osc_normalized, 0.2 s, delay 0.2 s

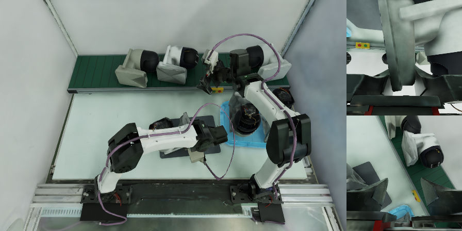R 439 -98 227, 49 78 -40, 87 -43 22, 85. L 262 -28 133, 61 19 -77, -31 95 -1, 39. Camera -175 8 951, 51 2 -86, 1 -100 -2

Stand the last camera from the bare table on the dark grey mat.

[0.000, 0.000, 0.000, 0.000, 0.000, 0.000, -0.99, -0.001, 0.003, -0.035, 0.000, 0.000, 0.000, 1.00]
